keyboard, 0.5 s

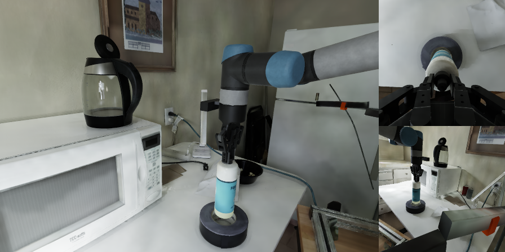R 121 243 550, 0 100 0, 61 0 79, 25. Camera 503, 1 27 96, 100 -2 0

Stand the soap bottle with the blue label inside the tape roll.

> f35 x25
